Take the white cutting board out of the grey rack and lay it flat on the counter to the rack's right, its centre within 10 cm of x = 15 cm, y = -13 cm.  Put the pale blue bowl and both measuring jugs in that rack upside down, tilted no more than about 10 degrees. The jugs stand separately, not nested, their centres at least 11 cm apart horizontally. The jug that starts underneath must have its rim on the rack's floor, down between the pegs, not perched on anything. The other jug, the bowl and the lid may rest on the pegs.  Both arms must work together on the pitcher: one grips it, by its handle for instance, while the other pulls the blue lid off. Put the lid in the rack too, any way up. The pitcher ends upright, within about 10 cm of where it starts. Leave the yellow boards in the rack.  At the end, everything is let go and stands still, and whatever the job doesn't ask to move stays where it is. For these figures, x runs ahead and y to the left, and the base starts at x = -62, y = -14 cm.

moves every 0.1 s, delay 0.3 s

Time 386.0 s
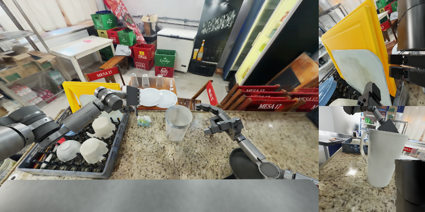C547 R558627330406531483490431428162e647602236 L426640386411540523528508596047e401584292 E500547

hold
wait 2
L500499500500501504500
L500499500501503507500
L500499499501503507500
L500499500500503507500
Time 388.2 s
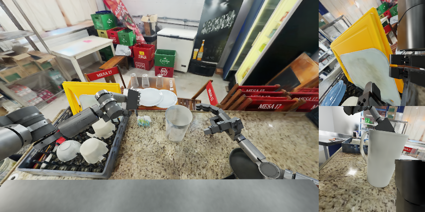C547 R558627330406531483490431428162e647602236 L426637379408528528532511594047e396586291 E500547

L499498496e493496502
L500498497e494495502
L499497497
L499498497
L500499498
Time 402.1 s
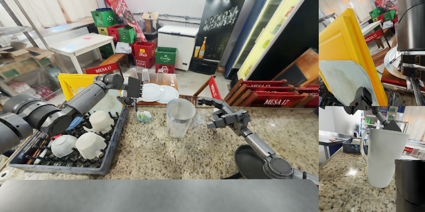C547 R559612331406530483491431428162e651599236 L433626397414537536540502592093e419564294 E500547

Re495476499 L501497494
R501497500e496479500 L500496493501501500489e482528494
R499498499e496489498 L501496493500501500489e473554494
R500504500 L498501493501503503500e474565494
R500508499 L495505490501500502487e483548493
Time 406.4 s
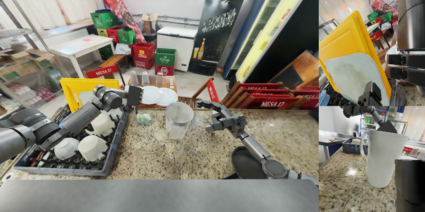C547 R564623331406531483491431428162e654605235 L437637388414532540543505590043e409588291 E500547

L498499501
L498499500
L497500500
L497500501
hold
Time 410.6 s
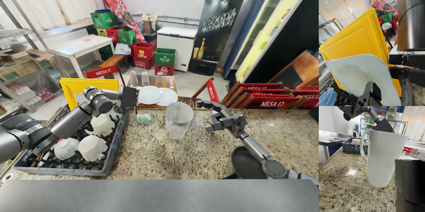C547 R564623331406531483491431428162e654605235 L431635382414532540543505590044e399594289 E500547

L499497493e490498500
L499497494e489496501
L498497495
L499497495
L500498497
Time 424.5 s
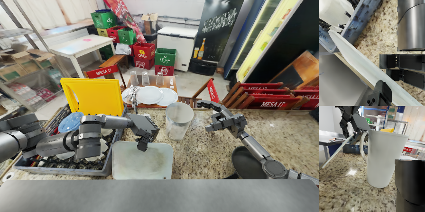C547 R564623331406531483491431428162e654605235 L479640303461576448507559580004e392596287 E500547

L497505500498500499498
L494510500496499499498
L493511500495499500498
L493511500496499500498
L496510501497499499498
L496509501497499499498
L497508501497499500498
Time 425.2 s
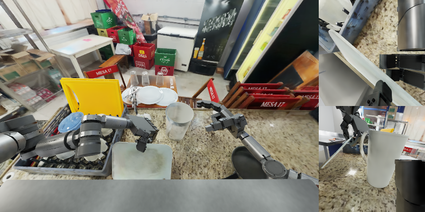C547 R564623331406531483491431428162e654605235 L477644303463574444508563577004e390597286 E500547

L499508502
L500507504498500500498
L500507504497500501498
L500505506499500503514
L500503507501501503508
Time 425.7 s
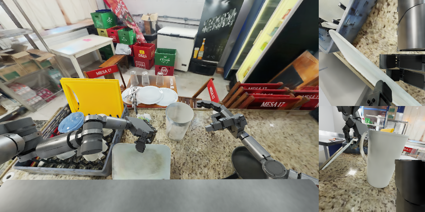C547 R564623331406531483491431428162e654605235 L476648304465571439507567574004e389598285 E500547

L500501507503500504516
L500500507505500505510
L501502507505501504508
L501505507504500503500
L500508507502499502500
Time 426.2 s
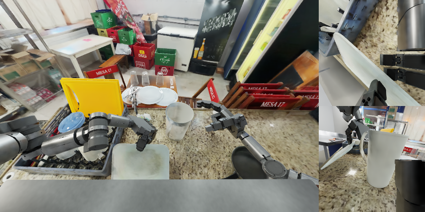C547 R564623331406531483491431428162e654605235 L476651308461570440503566575023e392597286 E500547

L500509507501499502500
L500510507
L501511506501499501500
L500512505
L500512505
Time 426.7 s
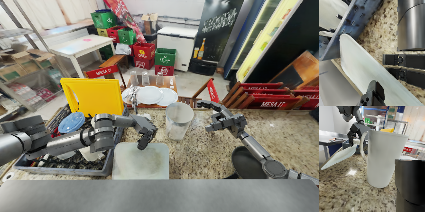C547 R564623331406531483491431428162e654605235 L476654312458571443499562578030e396597286 E500547

L500512505e500497501
L500512504e500497502
L499512505
L500512504
L500512503
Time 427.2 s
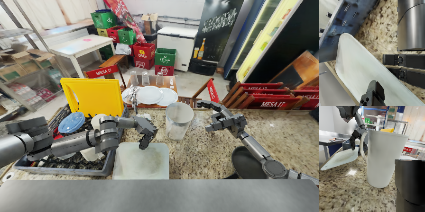C547 R564623331406531483491431428162e654605235 L476661315458571444498561579030e397598285 E500547

L499511503
L498507505502499501510
L497504506503498501510
L496500506504498501521
L495497507504498502518
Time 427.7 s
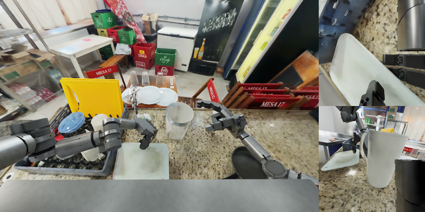C547 R564623331406531483491431428162e654605235 L476667317457571444498561579034e398599285 E500547

L496496508503499501513e496490507
L495495509502499501507e495488508
L495494510501500501509
L496494510500500500506
L497490509501500500507
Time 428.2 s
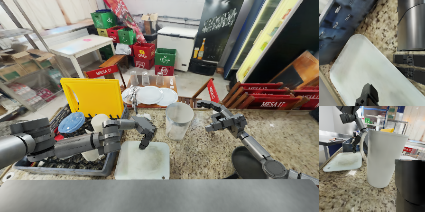C547 R564623331406531483491431428162e654605235 L475667320458574447495556582066e397599285 E500547

L497487508501500500505
L498483506
L499479505
L500473504
L500468503
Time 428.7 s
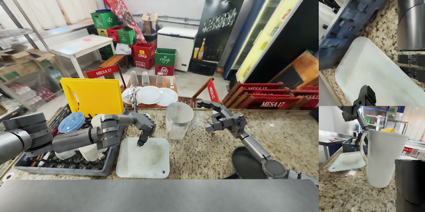C547 R564623331406531483491431428162e654605235 L473663325457574448494555583082e396595288 E500547

L500463503
L500460502
L500457502
L500454502e509491504
L500473501e509501500
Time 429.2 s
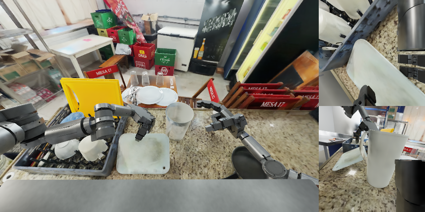C547 R564623331406531483491431428162e654605235 L472646326457574448494555583082e395587292 E500547

L502494500
hold
hold
hold
hold
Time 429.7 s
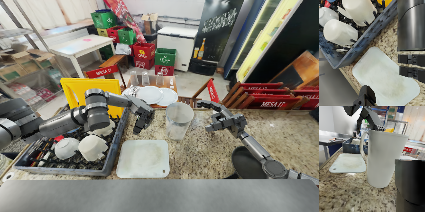C547 R564623330406531483491431428162e654605235 L472631327458575448494555584082e397582294 E500547

hold
hold
hold
hold
hold
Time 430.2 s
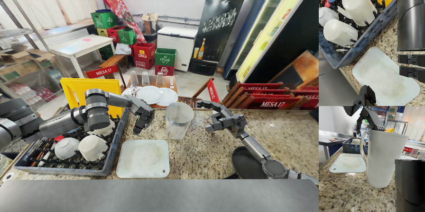C547 R564623331406531483491431428162e654605235 L472631327458574448494555584082e397582294 E500547

hold
hold
hold
hold
hold
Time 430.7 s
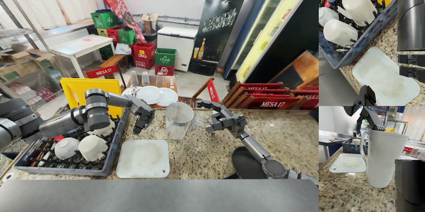C547 R564623331406531483491431428162e654605235 L472631327458574448494555584082e397582294 E500547

done
